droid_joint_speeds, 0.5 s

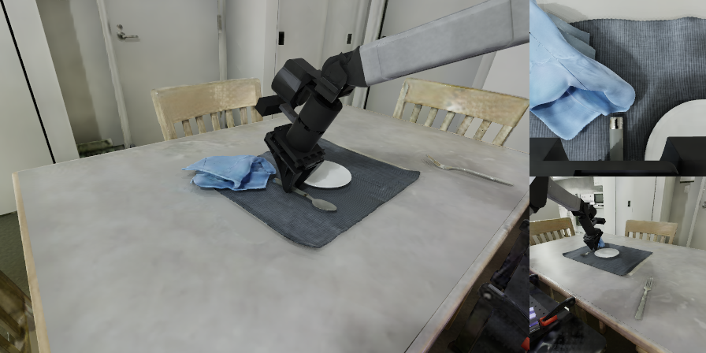R joints 14 144 121 -38 6 11, 545 130 19, 48 1 -88, 3 -100 0, 32. Camera 197 522 314, 66 -59 -47, -65 -76 5

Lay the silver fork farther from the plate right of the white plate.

[0.00, -0.19, -0.04, 0.02, 0.00, 0.00, 0.56]
